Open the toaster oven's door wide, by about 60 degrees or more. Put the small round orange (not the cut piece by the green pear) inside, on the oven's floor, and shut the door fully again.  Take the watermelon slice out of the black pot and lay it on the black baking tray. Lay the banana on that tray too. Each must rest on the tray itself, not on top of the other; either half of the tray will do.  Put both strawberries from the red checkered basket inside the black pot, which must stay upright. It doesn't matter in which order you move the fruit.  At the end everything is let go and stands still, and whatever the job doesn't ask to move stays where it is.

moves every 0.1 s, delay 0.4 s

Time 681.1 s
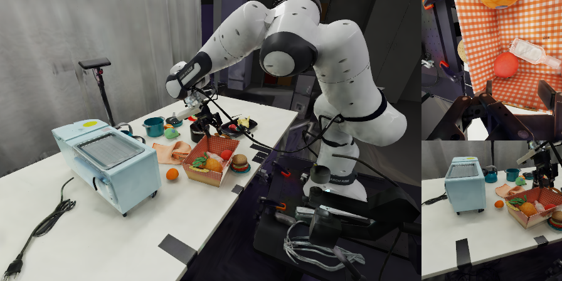C532 R507621448547586483425550543063e549511381

hold
R506510497
R512520495
R523539492
R530555489
R529560488
R527558488499499503500
R520548490500499503500
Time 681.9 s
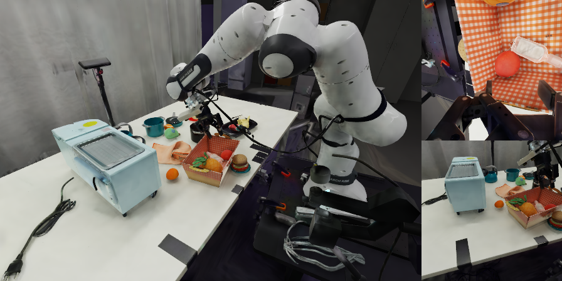C532 R509623448549586483426551543063e549512381

R515539492500499504500
R507526495500499505500
R502517497499499505500
R499511498499499505500
R497508498499499505500
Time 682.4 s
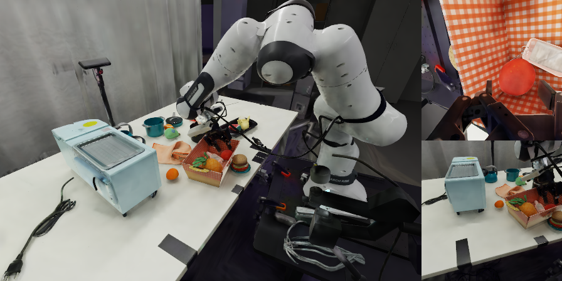C532 R519640444551584483427553543063e547515379

R497508498499499505500
R497508498499499505500
R499507498499500504500
R500505498
R500502498
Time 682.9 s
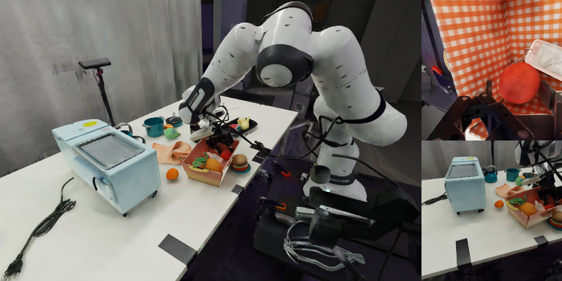C532 R521643444551585483427553543063e546516378

hold
R499498498
R500498498
R500498498
hold
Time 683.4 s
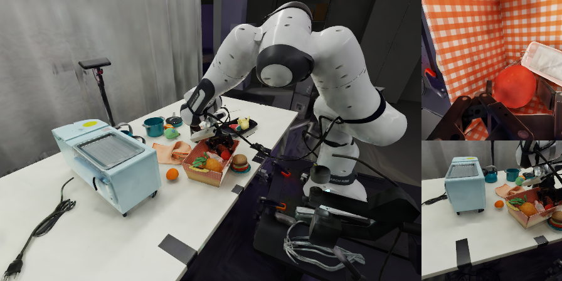C532 R521646444548586483425550543063e546516378

hold
hold
hold
hold
hold
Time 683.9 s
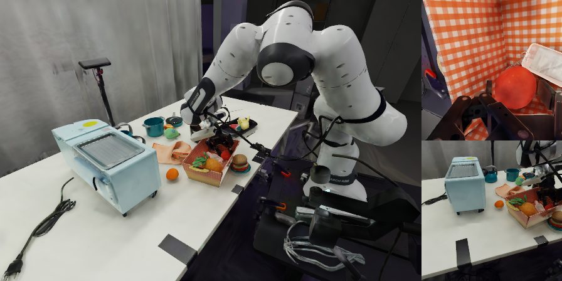C532 R520645443547586482425550543063e546515378

R500500501501500500460
R500500501501500500460
R500500501501500500460
R500500501500500499460
R501500501500500499460
R501500501500500499460
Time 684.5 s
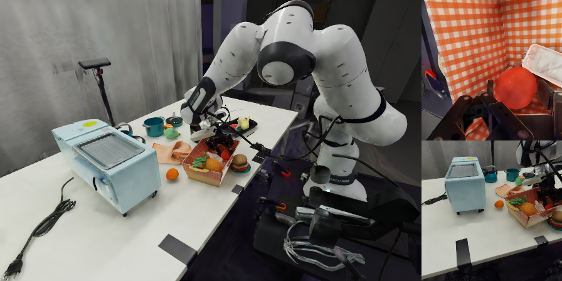C532 R520645443547586482424550543056e546515378

R500500501500500499460
hold
hold
hold
hold
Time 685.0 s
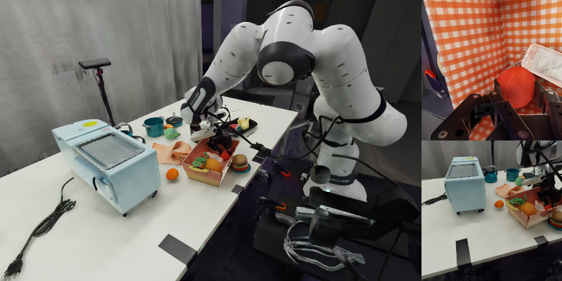C532 R520645443547587482424550543044e547515378

R494489503
R488478505
R478457509
R470440512
R466424519502502501490
R465416524503503503490
R471416532505505505490
R476418537507507507490
R480432543509508508490
R481445546510509509490
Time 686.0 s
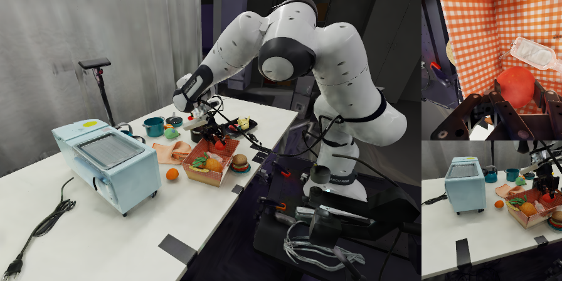C532 R511630448546587484424548543044e548512380

R478466552512509510490
R475482559514510511490
R470505562515510512490
R468523563515510513490
R468540557514509512490
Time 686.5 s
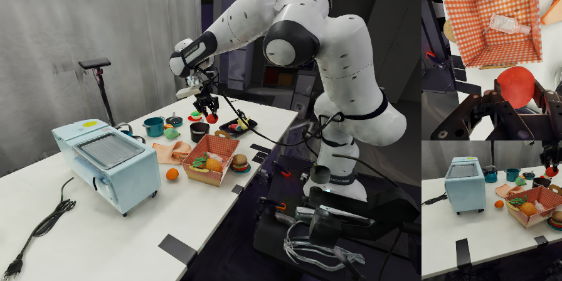C532 R502604466534594490423534554044e554506386

R470552551513508510490
R474549539510506507490
R477541530508504505490
R481525519506502503490
R484513510504501502490
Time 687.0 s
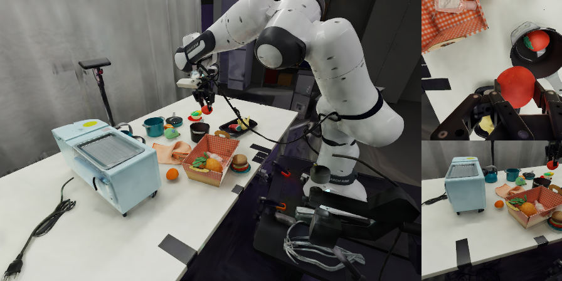C532 R495604487518598502426513566044e552509391

R486505504503501502490
R487502501
R488501500
R489502500
R491503500
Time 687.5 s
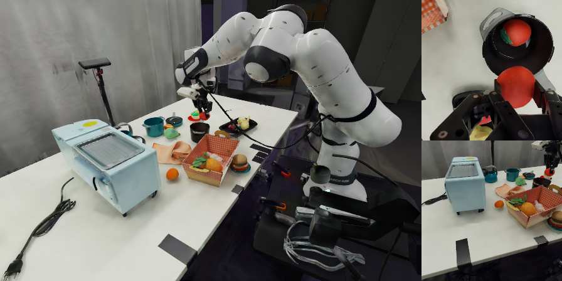C532 R491618498513599510429503571044e545517395

R495503500
R498503500
hold
hold
R501498500
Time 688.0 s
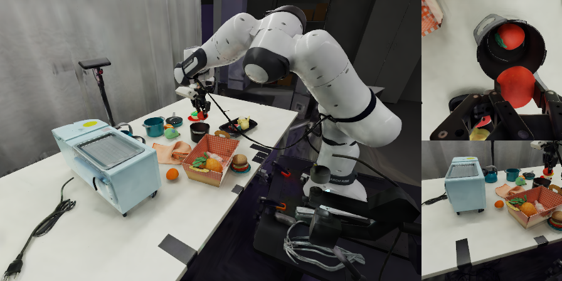C532 R488618498511599510430500571044e544518395

R501497501
R501497500
R501498499
hold
R501500498
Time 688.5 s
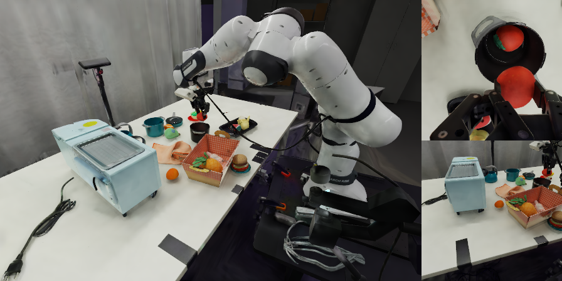C532 R488619498511599511430500571044e543519394

R501500498
R501500499
R502500499
R502502498499506500490
R503504497499512500490
R505508495499521499490
R507512494499528499490
R506522495499528498490
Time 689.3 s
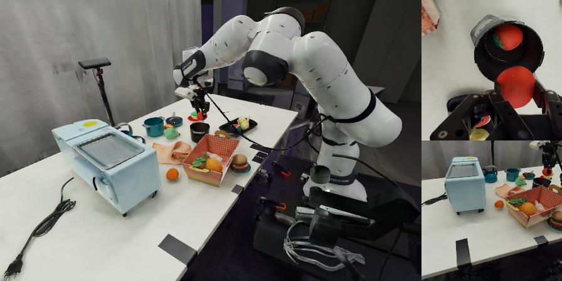C532 R488618499511599512430499572044e543519394

R505531496499526498490
R503542498500517498490
R502550501500510498490
R500547503500504498490
R498541505
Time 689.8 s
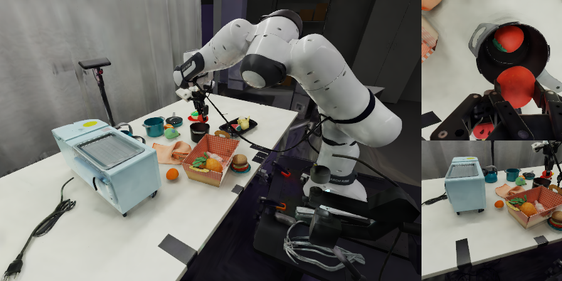C532 R489621497512599508450499586044e542521394

R496526507
R495513507
R494505506
R494502505
R494502505500501502515
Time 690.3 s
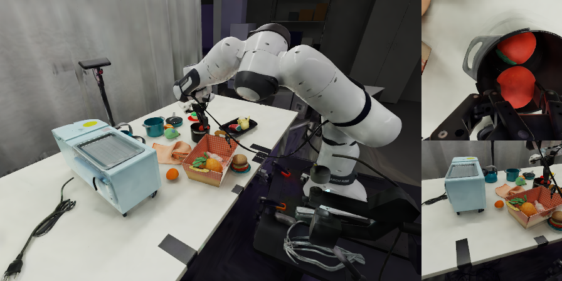C532 R491637495517598505463501593044e537529394

R496502504500501502515
R497502502499500502515
R499501500499500501509
hold
R500499498
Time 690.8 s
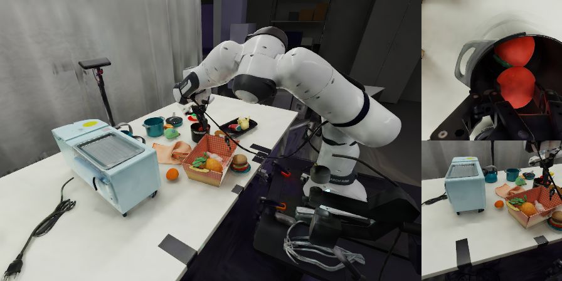C532 R491639496516598506463501593047e536531395

R500499497
R500499498
R501499498
R501498498
R501498498
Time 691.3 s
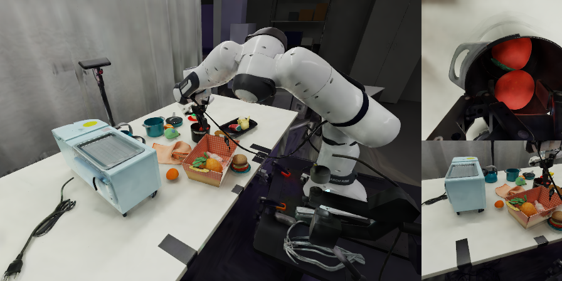C532 R490640497515599506463500593059e536531397

R501499498
R502500498
R502500498
R502501498
R502500499
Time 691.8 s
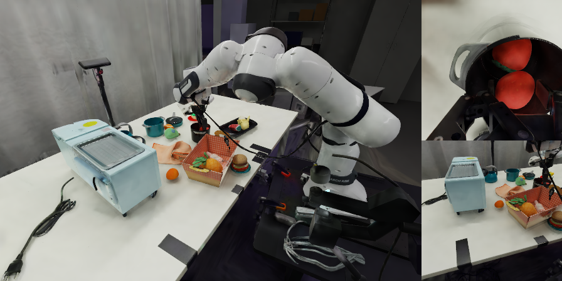C532 R490640497515599505463500593059e537531397

R502500499
R502500499
R502500499
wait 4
R500487499
R500474499
R499460495500495500500
R499449490499490500500
R496453477497480500505
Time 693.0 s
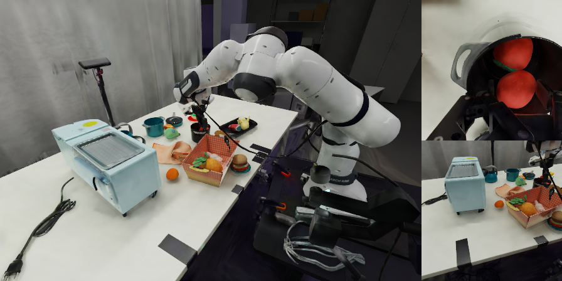C532 R490640497515599505464501593059e537530396

R494461466496472501505
R492472458495465502508
R491479454495461502500
R490484455495458503506
R488487457496457504500
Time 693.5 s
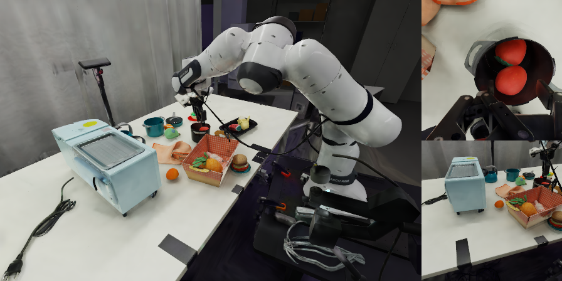C532 R486627494512599506453500588062e541523394

R487490458496457504500
R487491459496457505500
R486492460496457505500
R486494460496456505500
R486495461496457505500
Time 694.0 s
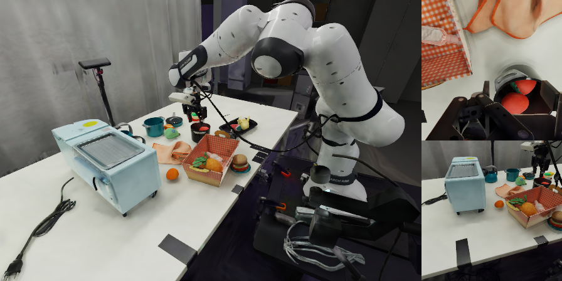C532 R481620477507600502419504559070e547513387

R486497462497457506500
R486499463497457506500
R486500463497457505500
R487502464497457505500
R486504466497458505500
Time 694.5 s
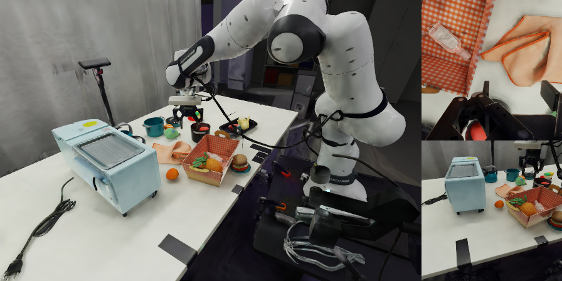C532 R474618457501600494400501502070e555505386

R487506468497458505500
R487508469497458505500
R486509469497458504500
R485510469497458504500
R485510473497461503500
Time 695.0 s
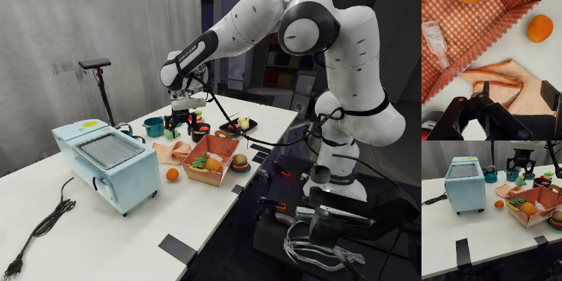C532 R467618437498599486415491449070e558502385

R486511476497463502500
R490511485498471501500
R492512493499477500500
R495513504501486498500
R497513511502492497500
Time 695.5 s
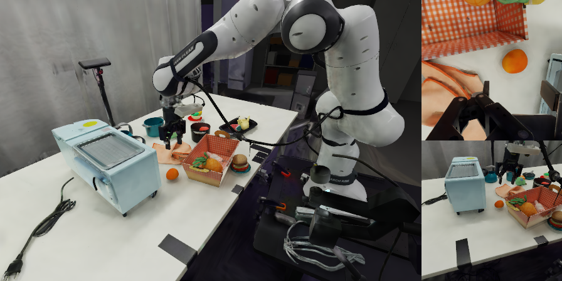C532 R461619420499598479454481414070e558502385

R498512514502496496500
R499512515502498496500
R499512515502499496500
R499512515503499497500
R499511513502499497500
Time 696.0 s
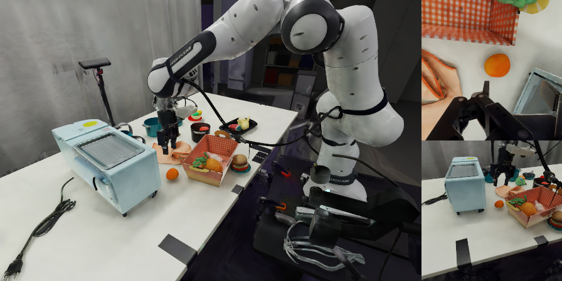C532 R459619413501597476476477406070e557503385

R499509508
R498505504
R498501501
R499498499
R501497499
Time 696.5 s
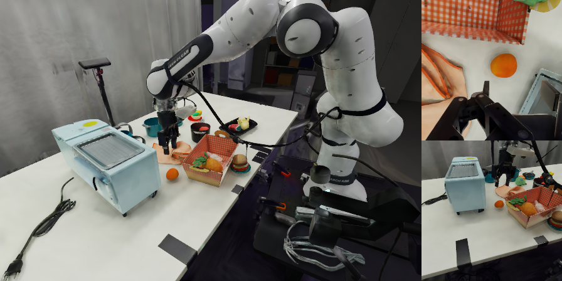C532 R459622416504597477477478405070e555505386

R502497499
R503498499
R503498499
R503498499
R503498499
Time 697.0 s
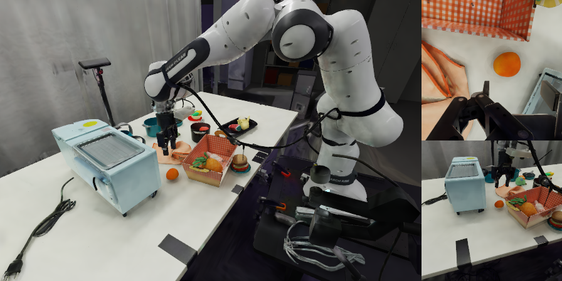C532 R458623417505597478477479405070e553507386

R503498499
R503498499
R503498499
R503499499
R502500499
R502500500
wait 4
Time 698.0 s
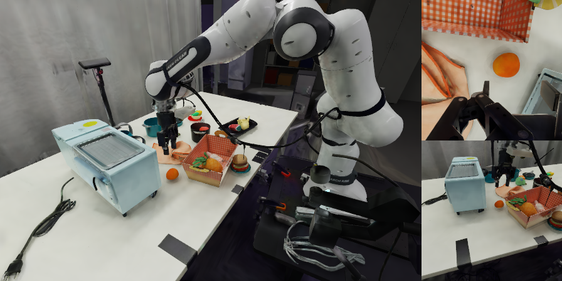C532 R459622416504597477477479405070e554506386

R499512497
R500524494
R500543490501500501507
R498560487501500502507
R495565487500500503505
R493564488
R491553492500501503500
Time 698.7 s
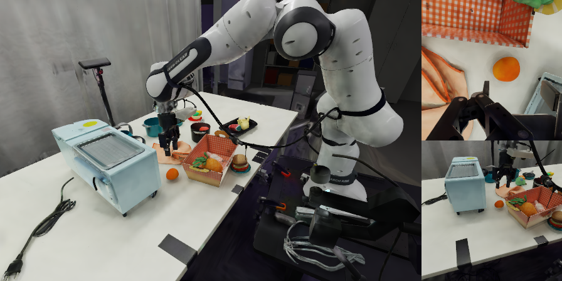C532 R461624416506597477477479405071e554506385

R490542495500501503500
R489527498499501503500
R488517500499501504500
R487510501499501504500
R487507501499501504500
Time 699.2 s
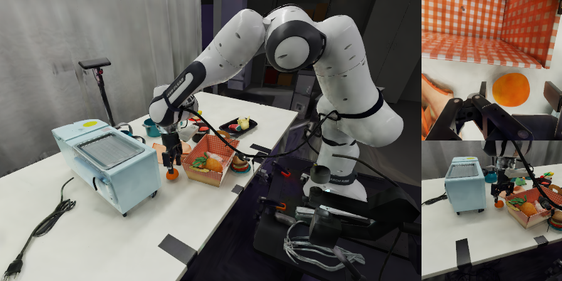C532 R463643410507597478477480405077e549512383

R487507501498501504500
R487507501498501504500
R489507502499501503500
R492507502
R495505501
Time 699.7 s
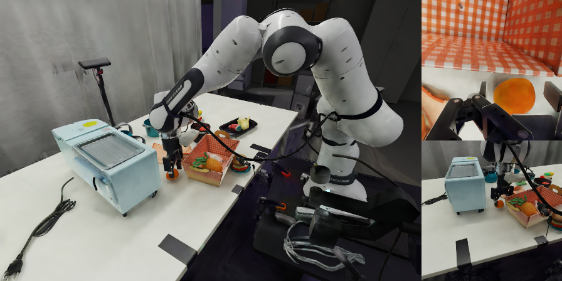C532 R463647410507597479477481405077e547514383

R497503500
hold
hold
hold
R501498500
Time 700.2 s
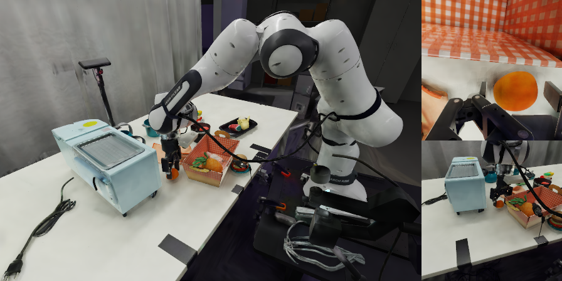C532 R461649410504597477477479405077e546515383

R501499500
R502499500
R502499500
R502499500
R502499499
R502499499
R502499499500500500460
R502499499500500500460
R502499499500500500460
R502499499500500500460
R502499499500500500460
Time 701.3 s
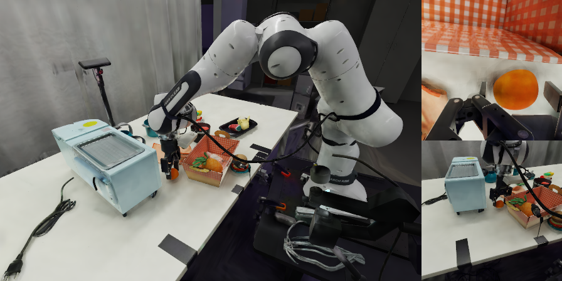C532 R460649410504597478477479405075e545516383

R502499499500500500460
R502499499500500500460
R502499499500500500460
R501499499
hold
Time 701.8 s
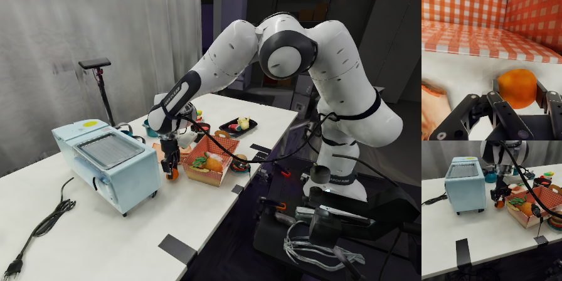C532 R460649410504597478477479405048e545516383

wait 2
R500487502
R499475505
R499453511
R501435516
R504425517
R506422515500501497490
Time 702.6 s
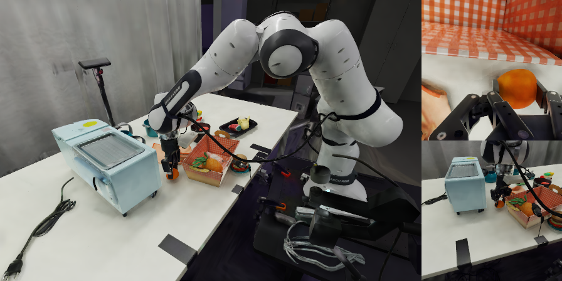C532 R460648410503597477477479405048e546515384

R510433503502502496490
R514446493504503496490
R522463473507504496490
R531475457509505496490
R534488442511507497490
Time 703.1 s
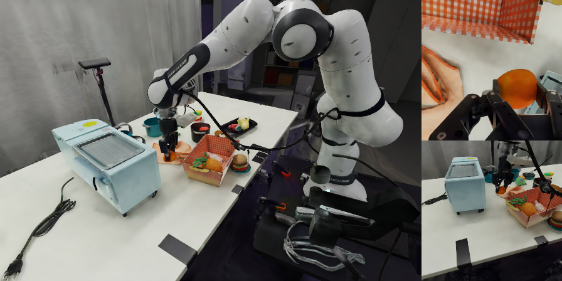C532 R458626415500597477479477405048e554506385

R533497434512508499490
R524510432513508500490
R515520434513508501490
R506531447512507501490
R499540460510507501490
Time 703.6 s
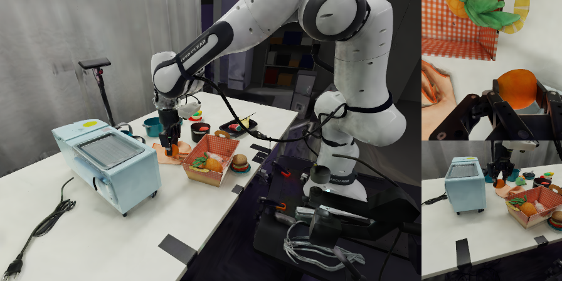C532 R465614401502599484475485404048e566497382

R495551480508506501490
R492560496507505500490
R490562505505504500490
R489559507504504500490
R488549507502503500490
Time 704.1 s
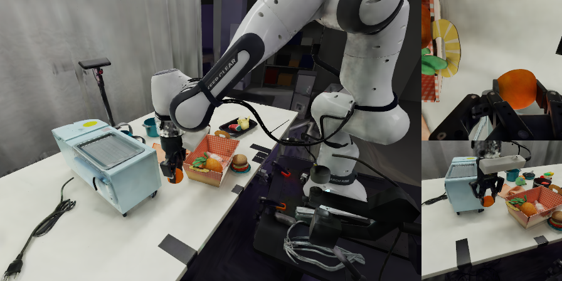C532 R472623375500600494470495405048e572494374

R488539506
R487524505
R485513504
R485505503
R485503502
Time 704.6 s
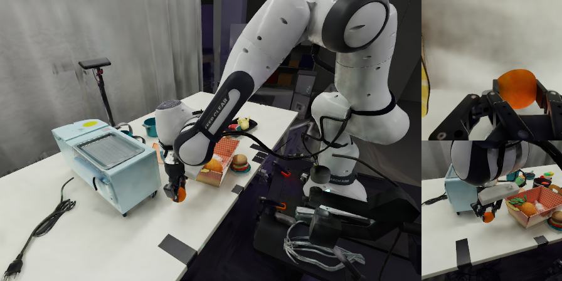C532 R473641374500600499467499406048e563501368

R486503502500500500528
R487504502500500500528
R490504503500500500529
R494504502500500499528
R497503501500500499519
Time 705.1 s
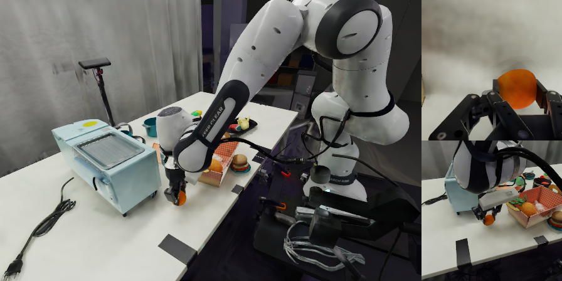C532 R472646374500600500466500406048e560503367

R500501499500500499511
R502500498
R503499498
R503498499
R502498500
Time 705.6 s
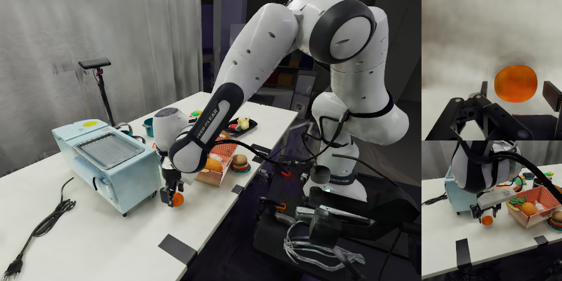C532 R469647375499600500466499406076e558505367

R502498500
R502498500
R501498500
R501498500
R501498500
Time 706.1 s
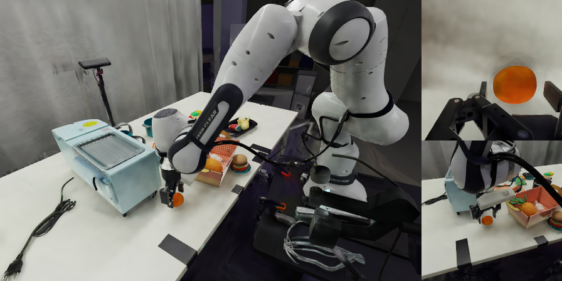C532 R469647375500600500467500406077e558506367

R501498500
R501498500
R501498500
R501498500
R501498501
R502499501
R502500501
R502500501
R502501501
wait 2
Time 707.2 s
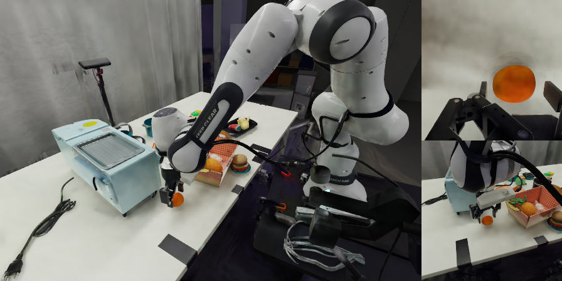C532 R469647375500600499466499406077e558505367

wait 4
R499486500
R499472500
R501447502
R503427504
R505416511499501501500
R506414517497502502500
R506424534489504506489
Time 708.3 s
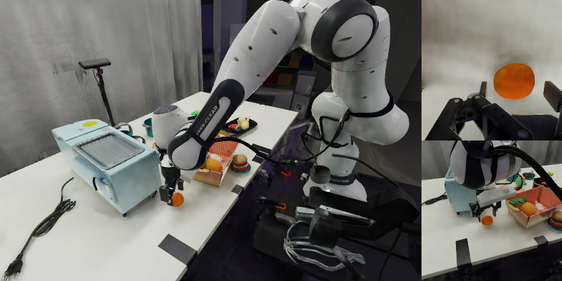C532 R469643375500600499466499406077e561503368

R505435549483506509489
R501445565475507513480
R496450574469508517488
R485459576466508520482
R475466574465508522492
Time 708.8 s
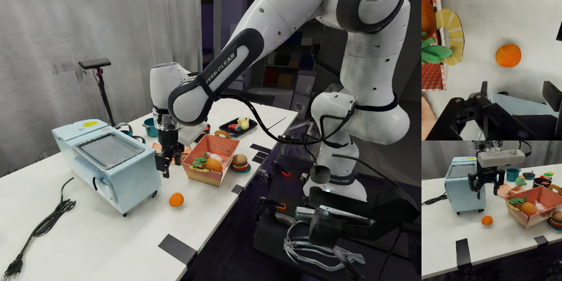C532 R468615381495600492464491407070e574493377

R460480569465508522491
R445492567466509522500
R435509563470508519500
R431524559473507517500
R439532546479504512500
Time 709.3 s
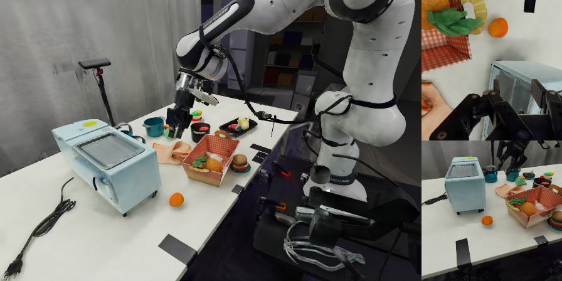C532 R466596407470582452460443428047e581490391

R448533535484502509500
R463528521491500504500
R475519511496499502500
R484512506
R489508504
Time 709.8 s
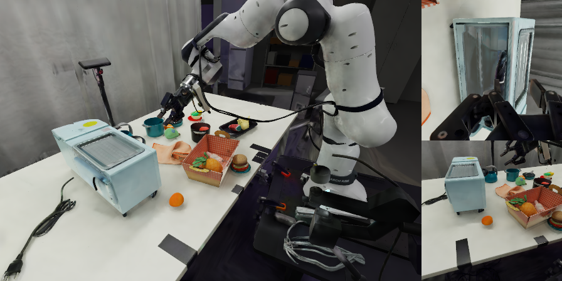C532 R449592428444546431472411463045e562501400

R493508504
R494510504
R496511504
R497510503
R498507502
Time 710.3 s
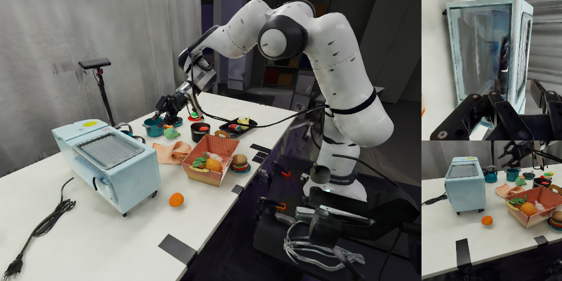C532 R443595430443540429476408468045e554509405

R498502501
hold
R500497499
R501497499
R501498499
